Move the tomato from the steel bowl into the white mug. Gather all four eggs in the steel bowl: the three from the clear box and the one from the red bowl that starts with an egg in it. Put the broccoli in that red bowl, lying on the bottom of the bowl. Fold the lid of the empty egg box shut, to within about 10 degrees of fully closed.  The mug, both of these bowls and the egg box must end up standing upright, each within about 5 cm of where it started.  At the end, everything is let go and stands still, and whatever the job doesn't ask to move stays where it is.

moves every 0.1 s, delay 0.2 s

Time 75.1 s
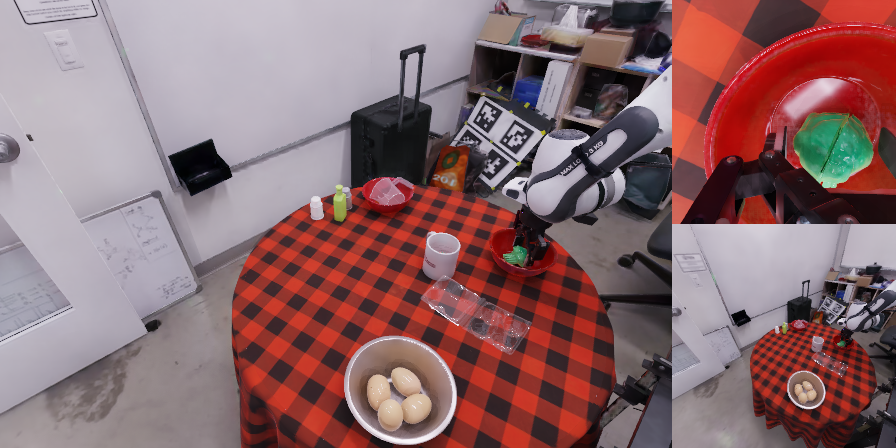C539 R616675421501600500496500400069e634524345

R498497498
R497497498
R497497498
R498497498
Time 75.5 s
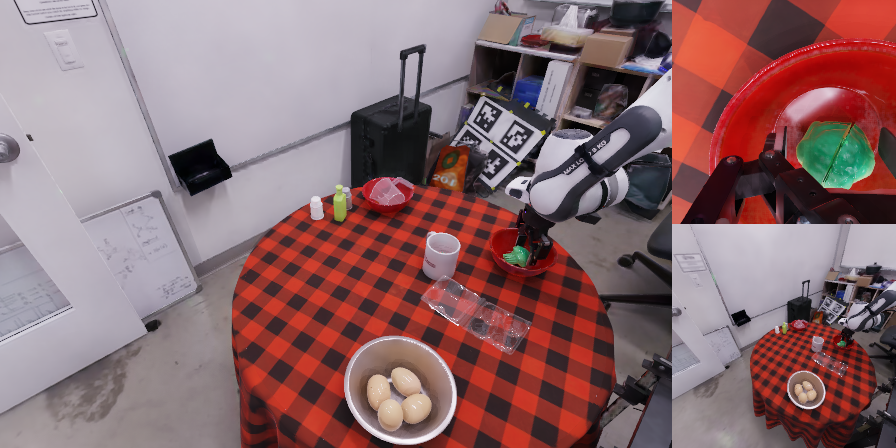C539 R618675422500600500497500400069e635524345

R500497498
R501497499
R501498499
hold
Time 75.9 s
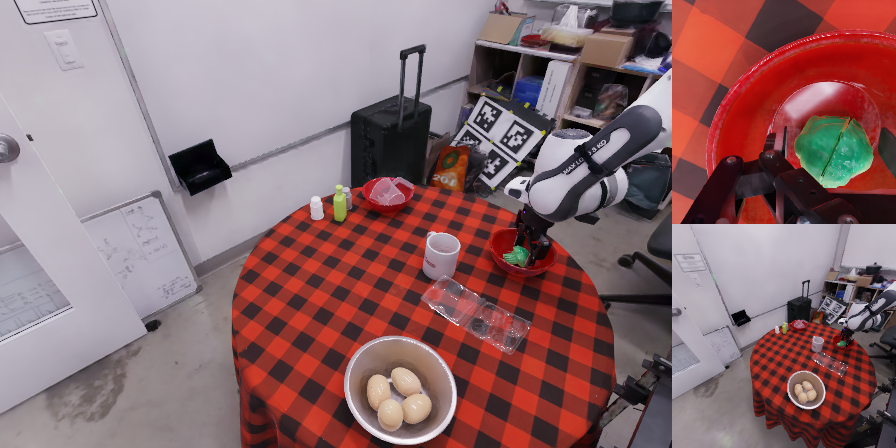C539 R617675421500600500497500400069e635524345

hold
hold
hold
hold
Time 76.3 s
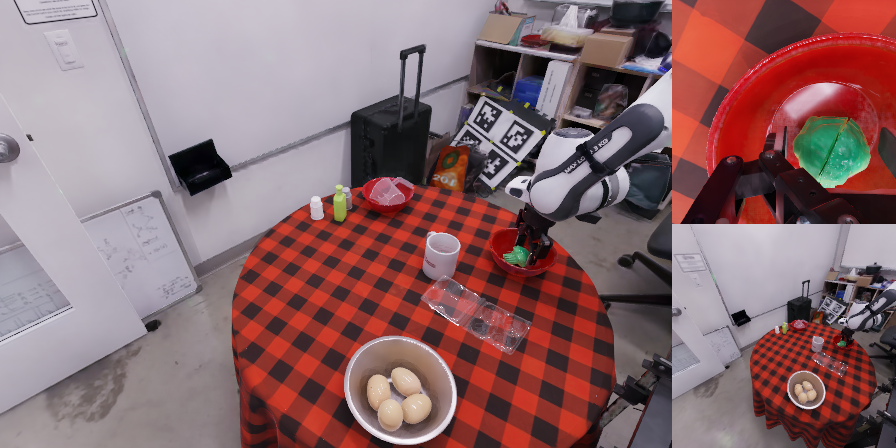C539 R617674421500600500497500400069e636523345

hold
R500475495
R500450489
R495430482500503499500
R491420474499506499500
R479430458498511499490
R468445444498516498490
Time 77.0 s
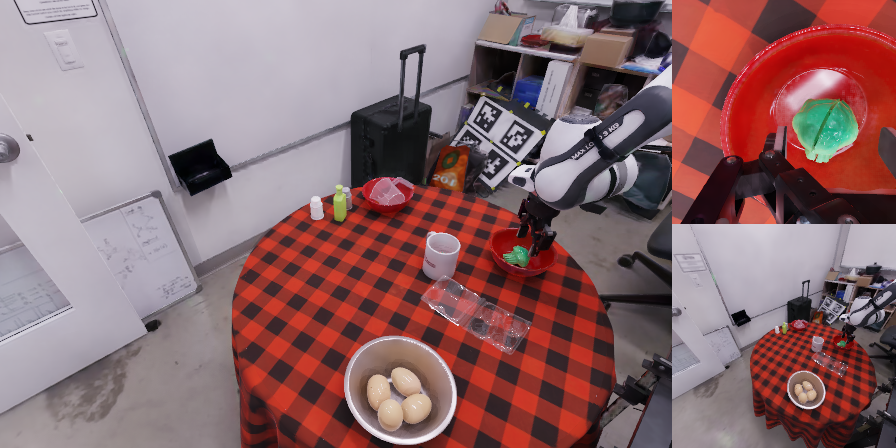C539 R615663420499600502496502400069e636515340

R457466430498521498483
R448481421498525498492
R443492421499530498483
R442498426500533498491
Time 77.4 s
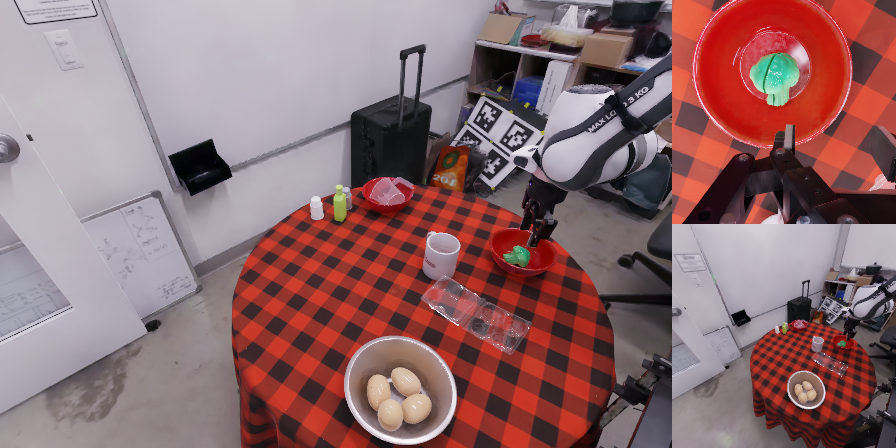C539 R605647407499600500482500402053e632501328

R447502435501534498487
R452505444501534498495
R463508457502531499500
R472510467502529499500
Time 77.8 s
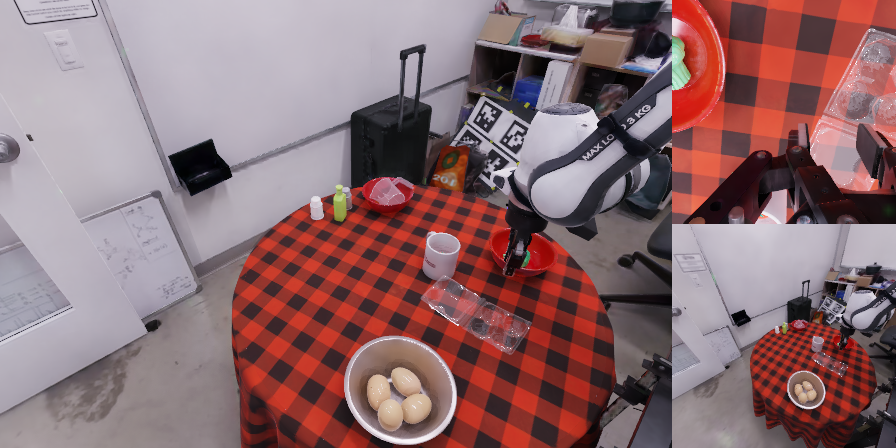C539 R585648384499600498454498411038e623495319

R486513480502522499500
R496516490502516499500
R501513499502510499500
R502511504501506499500
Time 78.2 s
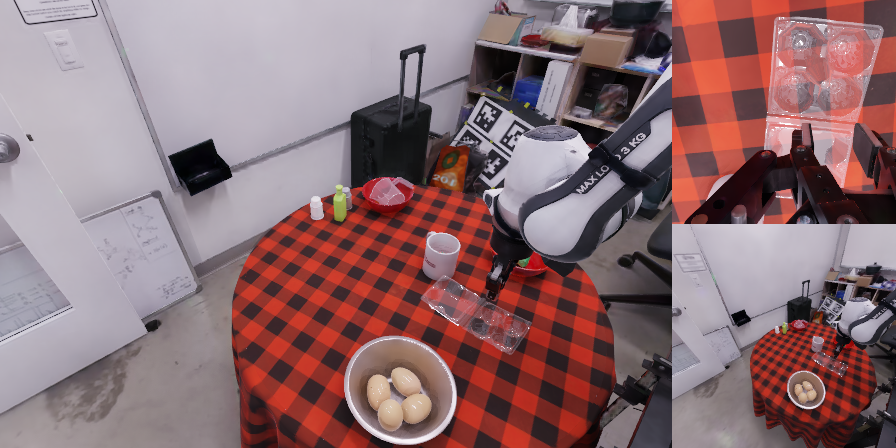C539 R575651372499600499434498425035e616494315

R500507506501504499500
R498505507501503499500
R497504507501503499500
R497504507501503499500
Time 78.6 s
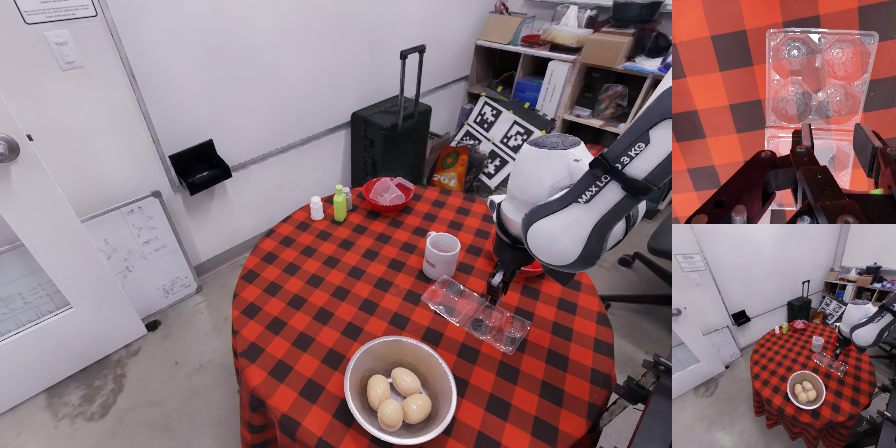C539 R576652370499600499431499428035e615495315

R496504506
R496504505
R497503504
R499502503
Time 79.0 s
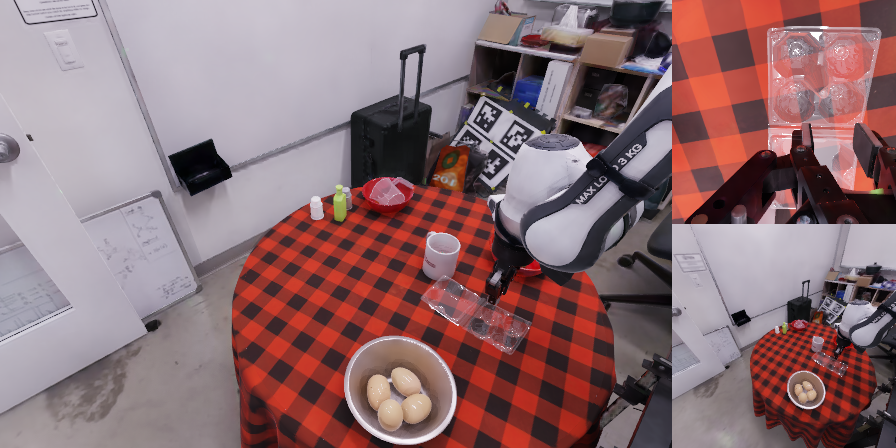C539 R576653371500600499429499430035e614495316

hold
hold
hold
R501499499
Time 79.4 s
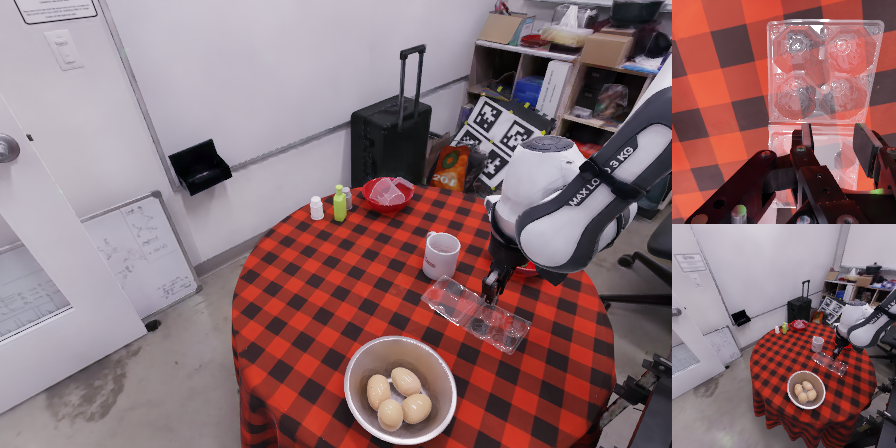C539 R575654372500600500428500430035e613496316

R501499499
R501499499
R501499499
R501499499
R501499499
R501499499
R501499499
R501499499
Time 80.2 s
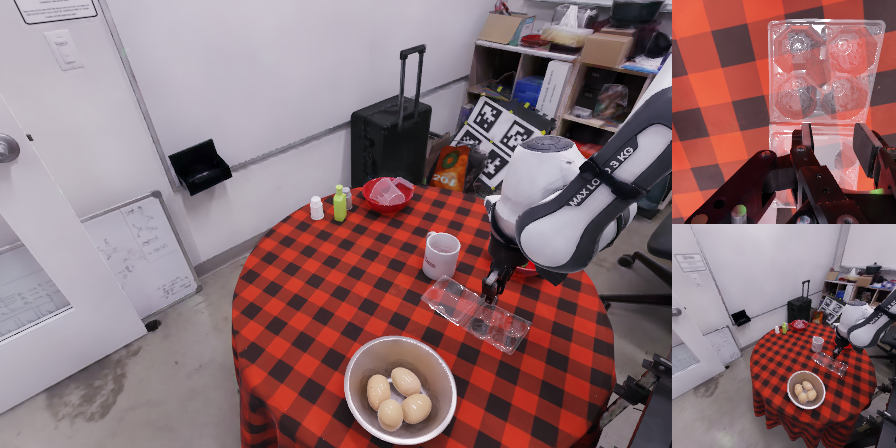C539 R575654372500600500429500430035e613497317

R501499499
R501499499
R501499499
R493518507
R485538515
R481554519
R478566521500501500500
R483561516
R487550513
R490535511
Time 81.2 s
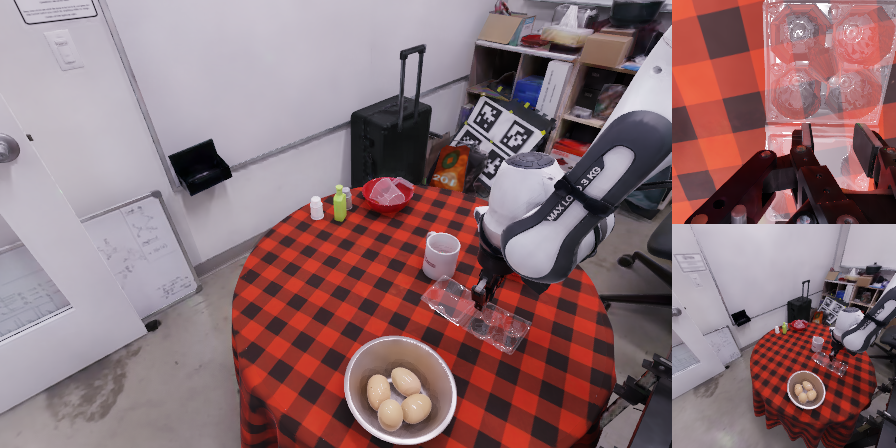C539 R572665375500600499428499430035e609504323

R491523511
R493517509
R495516505
R496513504
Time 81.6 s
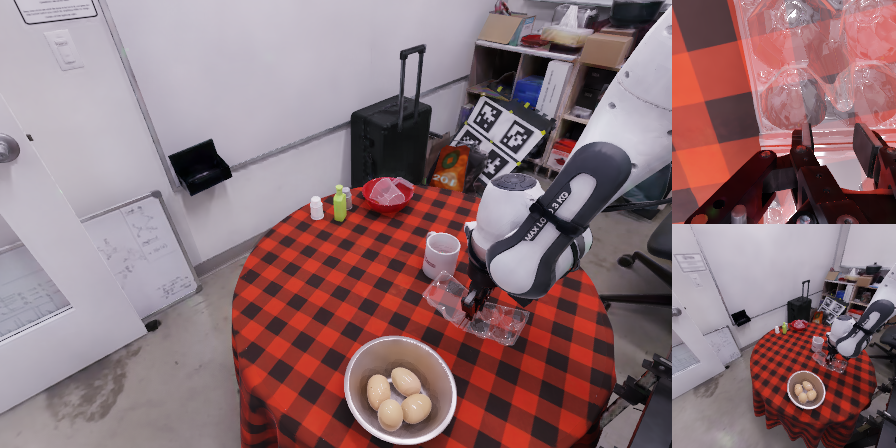C539 R570674377500600499428499430035e605513329

R497511503
R497509503
R497508504
R497507504
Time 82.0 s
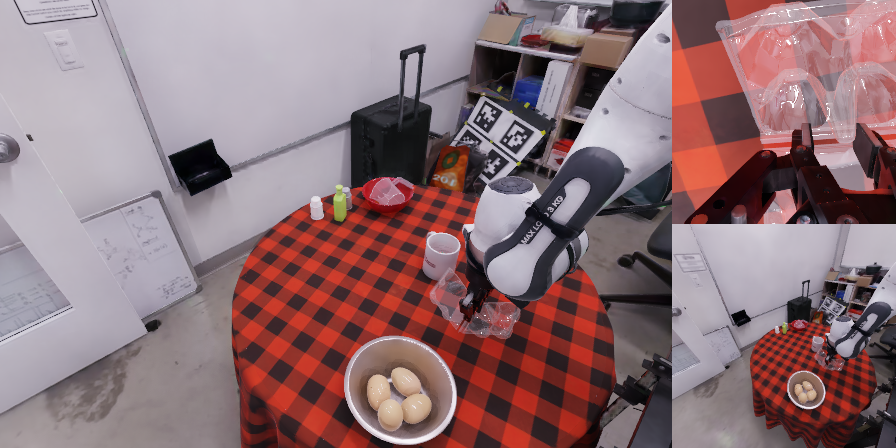C539 R570676377500600499428499430035e605514330

R497507504
R497507503
R498505502
R499503501
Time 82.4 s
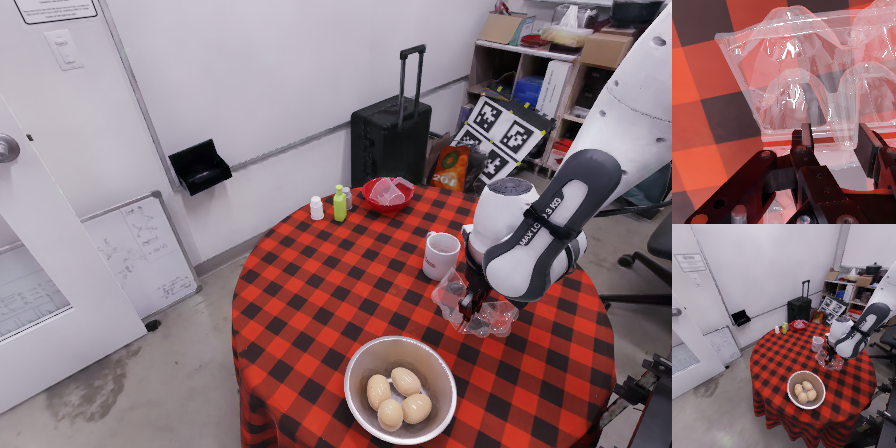C539 R570677378500600499428500430035e604515330

hold
hold
hold
R504479495
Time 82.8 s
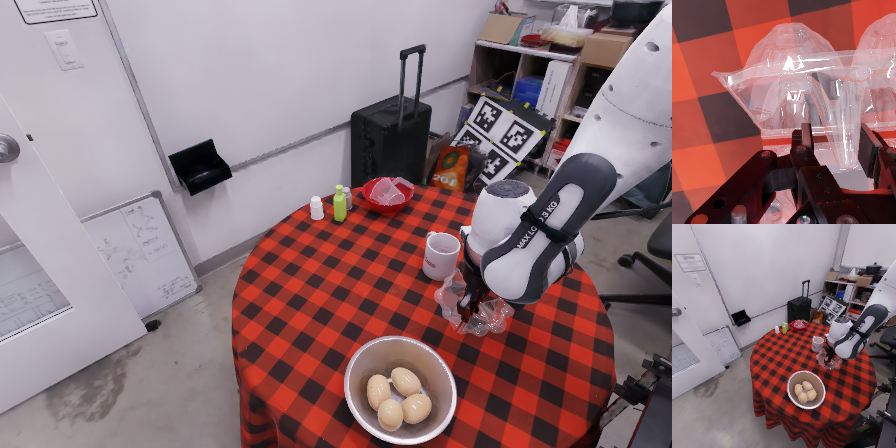C539 R569677378500600500428500430035e603515330

R509457489
R512437486
R516422481
R521428475
R525440471
R528471470
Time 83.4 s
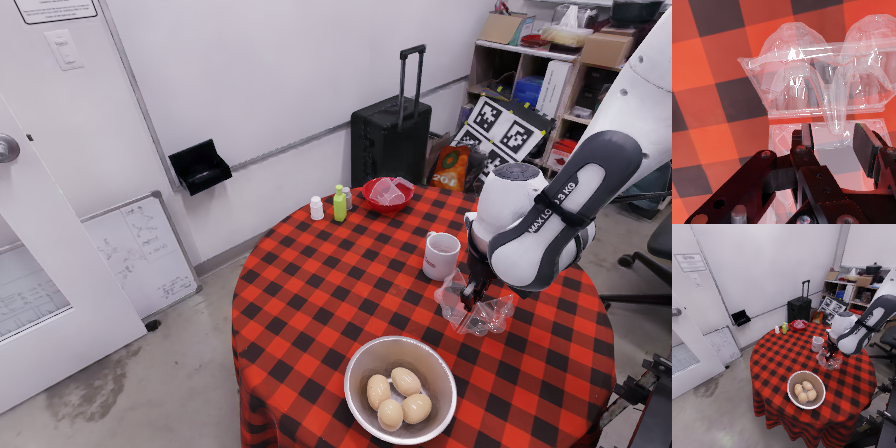C539 R570666378500600502428501430035e606508325

R529498471
R531517470
R531526471
R530528472
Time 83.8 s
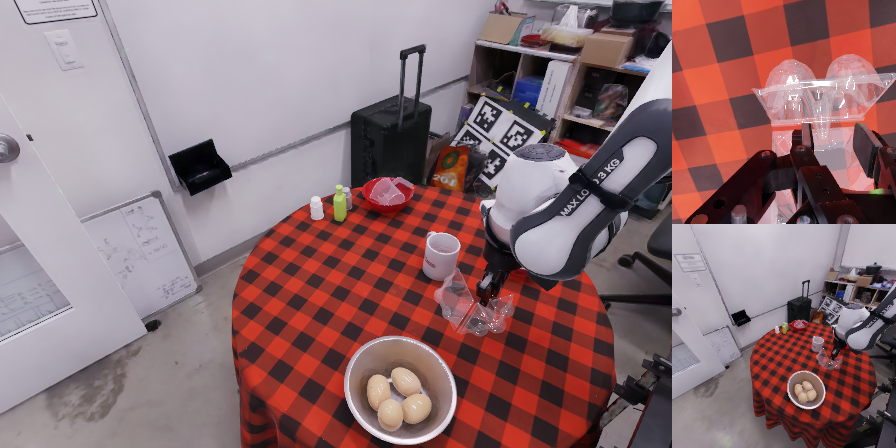C539 R575658372501600501428501431035e611499319

R528527473
R524525478
R520524482
R516520486
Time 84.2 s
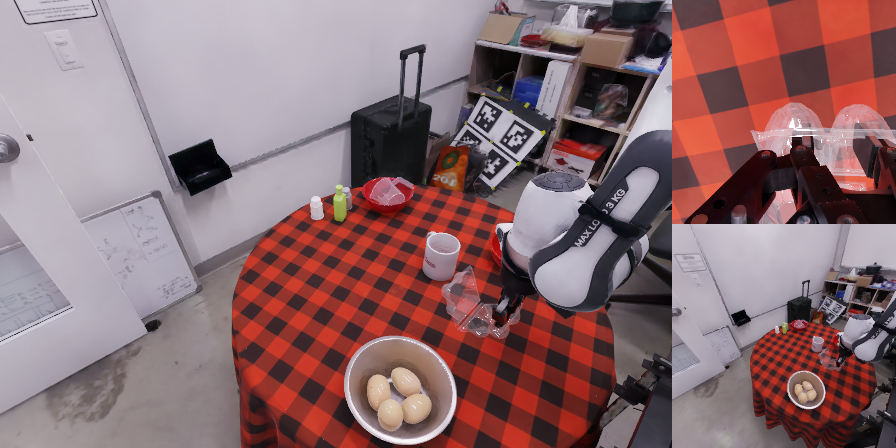C539 R582667365501600500427501432035e609503322

R514518489
R513514489
R513510488
R510505490
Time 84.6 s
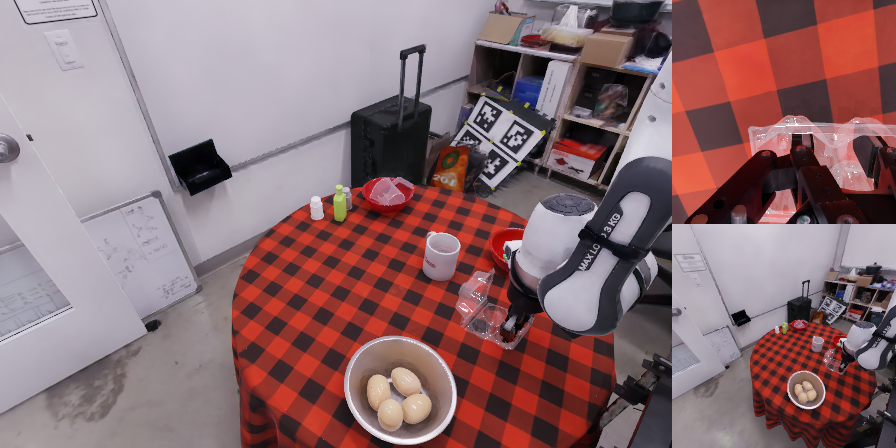C539 R586675361501600500426501432035e607508326

R508500493
R508492492
R509485490
R510463490
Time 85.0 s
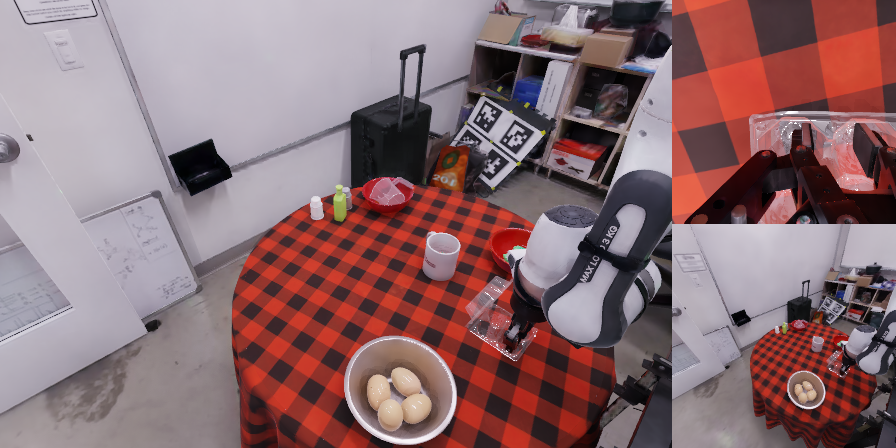C539 R587678359501600500426501432035e606510327

R509441490
R508415492
R509397491499497500500
R507402491499497500500
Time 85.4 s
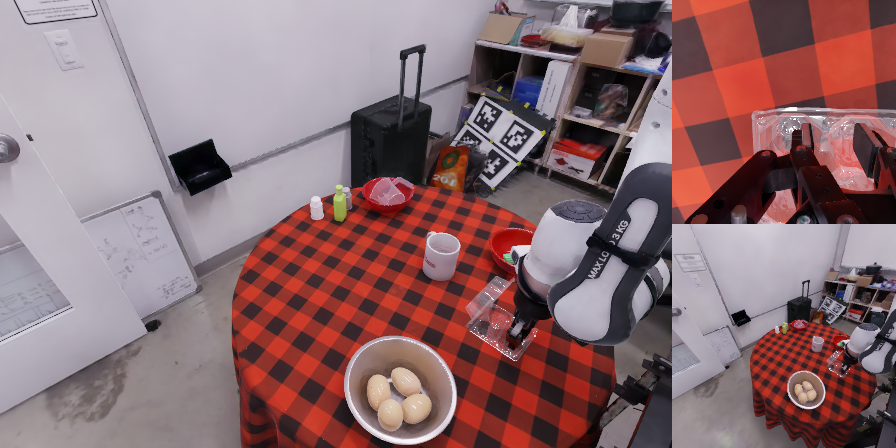C539 R587672359500600501426501432035e609505324

R507414491498497500500
R503434494498497500500
R498451499498497500500
R490465506497498500500
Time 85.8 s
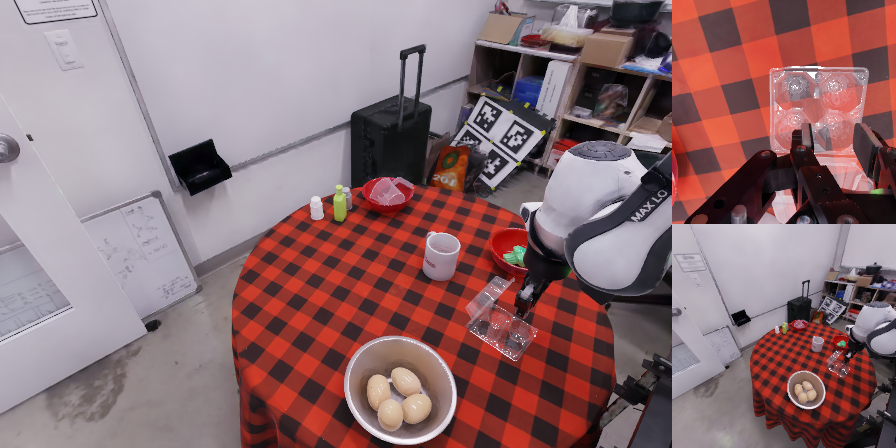C539 R586648361500600502426501432035e619489308

R484474512497498500500
R480483517497498500500
R479490519497498500500
R480496517497498500500
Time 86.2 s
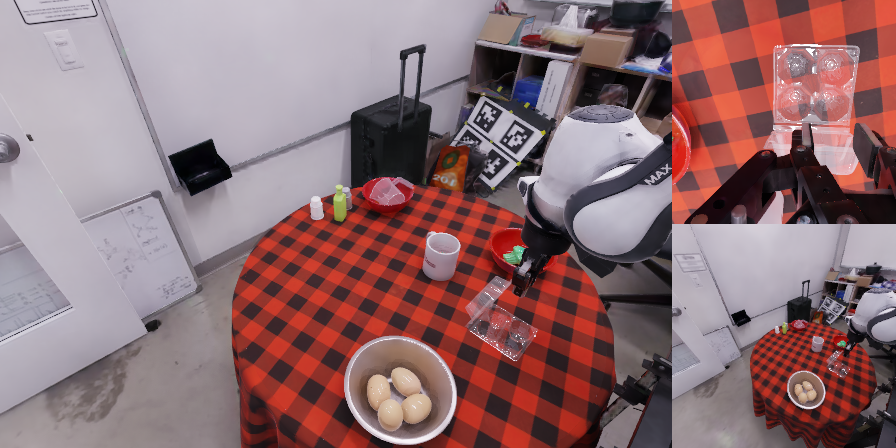C539 R582638365500600503427502432035e623485301

R481500516496499500500
R488502509496499499500
R493501503496499499500
R497500497496499500500
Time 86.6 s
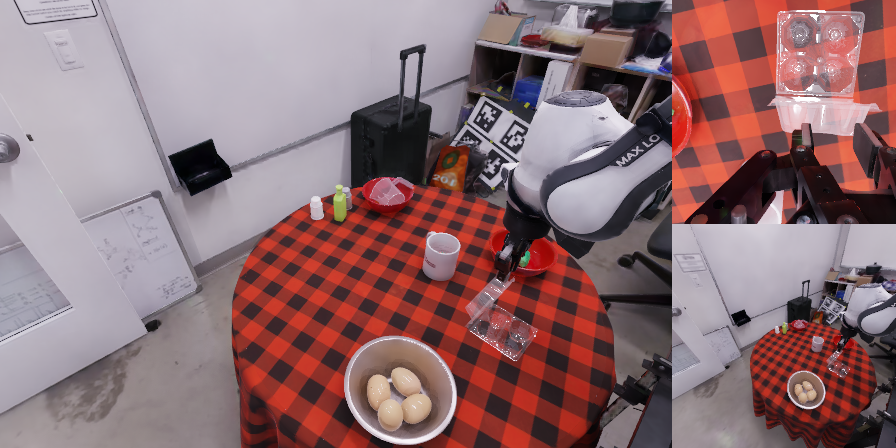C539 R577636372500600503427502431035e621486303

R499498494497499500500
R500497493497499500500
R500496493497499500500
R500496494
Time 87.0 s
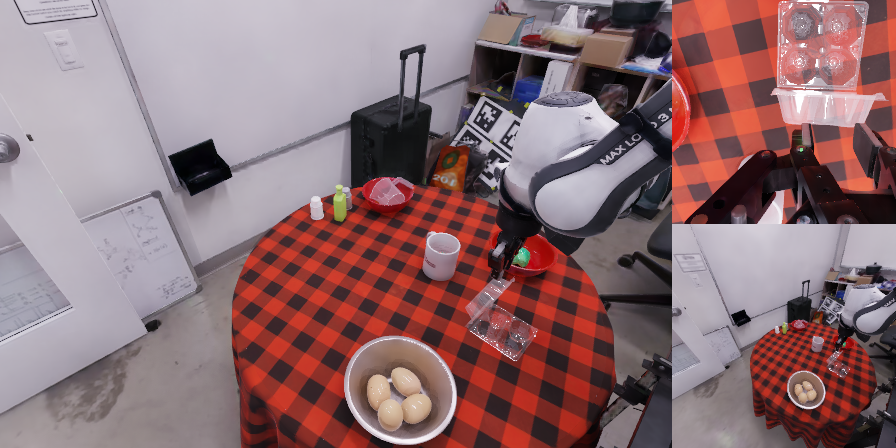C539 R575637374500600502427502431035e620488306

R501496496
R503496498
R503496499
R503497499
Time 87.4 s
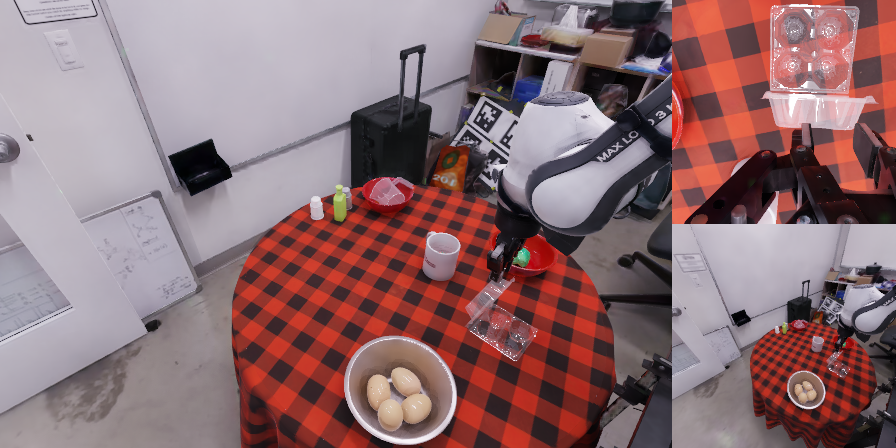C539 R575637372500600500428500431035e620488305

R502498499
R501500498
R501501498
R501501498
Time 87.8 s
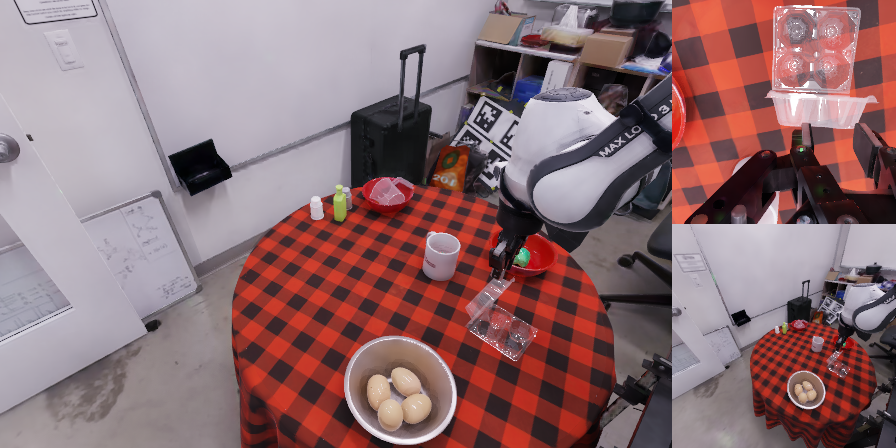C539 R575636373500600500428500431035e620487305

hold
hold
hold
hold
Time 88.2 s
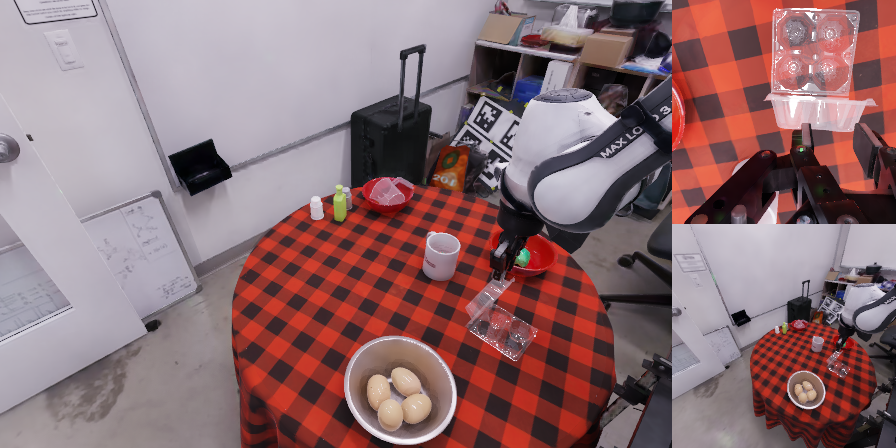C539 R575636372500600499428500431035e620487305

hold
R491515512
R482529523500501500500
R484539522
R488546518500502500500
R499543505
R510535494
